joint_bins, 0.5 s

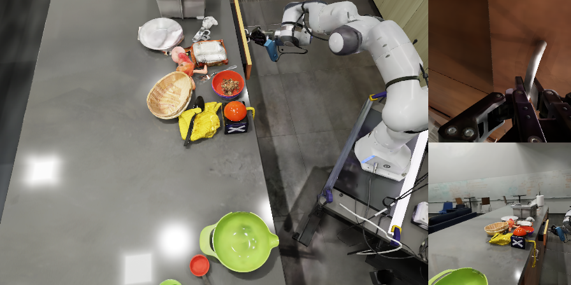R joints -35 74 6 -64 115 143 -66, 776 -370 -102, 92 9 -38, 34 26 90, 9. Camera 281 767 1033, 24 -38 -89, -85 -53 0

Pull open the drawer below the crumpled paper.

108 115 123 103 119 108 123 0
